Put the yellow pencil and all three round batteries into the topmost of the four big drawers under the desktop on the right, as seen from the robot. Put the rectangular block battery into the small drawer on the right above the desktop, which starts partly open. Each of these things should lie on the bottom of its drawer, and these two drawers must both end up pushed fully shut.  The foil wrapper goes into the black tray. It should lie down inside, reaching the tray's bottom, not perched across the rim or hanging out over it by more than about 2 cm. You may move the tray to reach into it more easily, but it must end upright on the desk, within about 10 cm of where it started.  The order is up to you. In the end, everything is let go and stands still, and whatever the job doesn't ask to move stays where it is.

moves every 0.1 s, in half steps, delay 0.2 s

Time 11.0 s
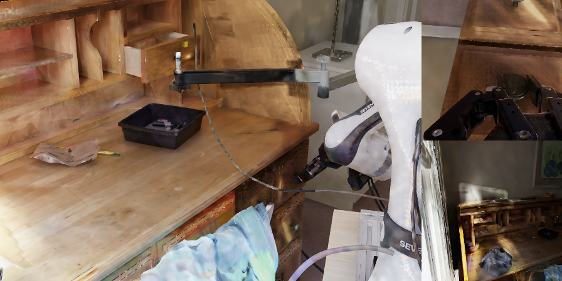C524 R558662561452574548439511421032e625541462

R581500433489500488490
R591500425487500487490
R595500421485500486490
R586500429487500487490
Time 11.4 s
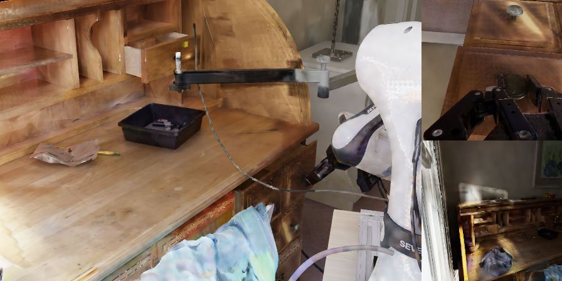C524 R566662554456577546439512421032e627536460

R589500427487500487490
R593500421487500487490
R582500431488500490490
R588500425487498487490
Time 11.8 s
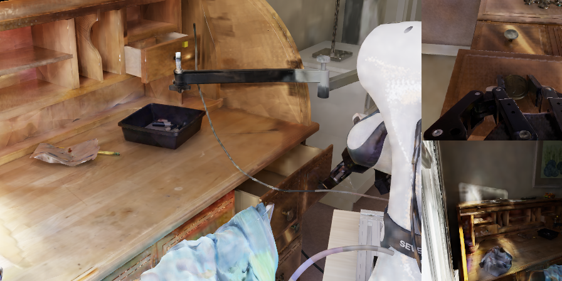C524 R574662548459580544439512422032e629531457

R593500421485498486490
R583500429486498489490
R589500427485498486490
R594500423484498485490
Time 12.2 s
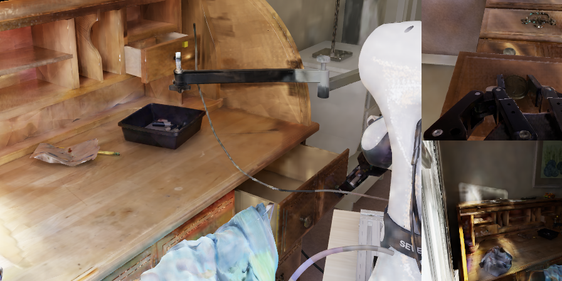C524 R583662541463583542439512422032e631526453

R583500429485498486490
R583500429485498486490
R581500433486498489490
R568500441488496490490
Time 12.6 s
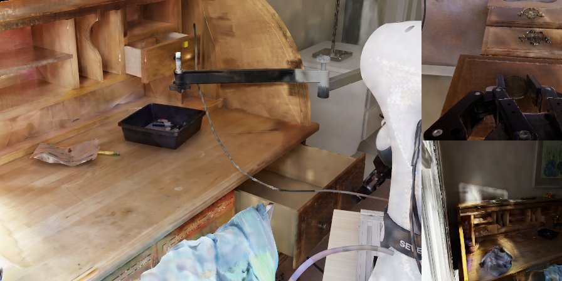C524 R592662534468586539438512422032e633522450

R563500445488496492490
R558500449490496494490
R546500458492496495490
R541500462493496496490
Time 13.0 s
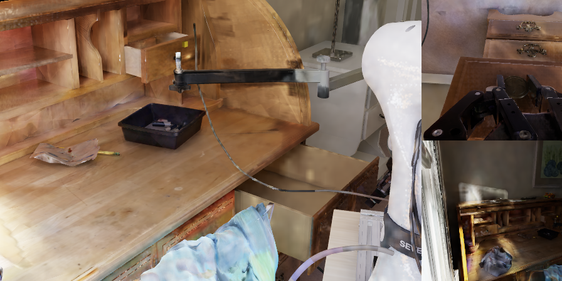C524 R599662530470588537438512422032e634519447

R537500464493496496490
R532500468493496496490
R527500472495496497490
R519500477495496497490
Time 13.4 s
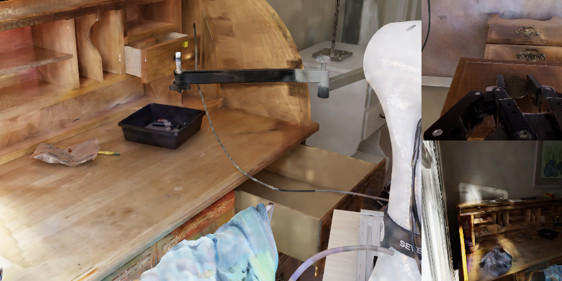C524 R601662527470588537438512422032e635518445

R513500483495496497490
R509500487494496498490
R504500490494496498490
R499500494494496498490
R497500493494496498490
R499500494494496498490
R499500494494496498490
R499500494494496498490
R499500494494496498490
R499500494494496498490
R499500494494496498490
R499500494495496497490
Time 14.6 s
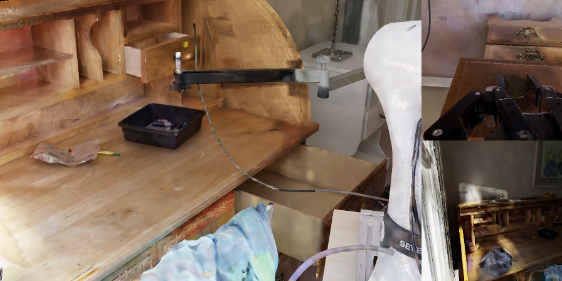C524 R602662527471589536439512422032e635518444

R498500496
R498500496
R498500496
R498500496
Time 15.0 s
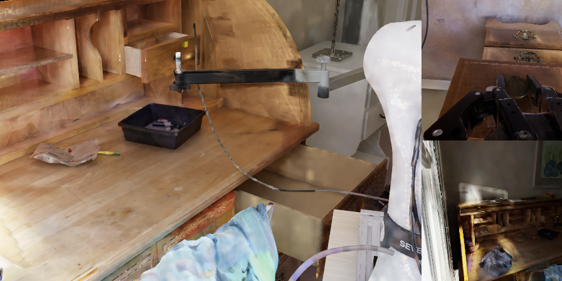C524 R602662527471589534440511421032e635518444

R498500496
R498500496
R498500496500500500522
R498500496500500500522
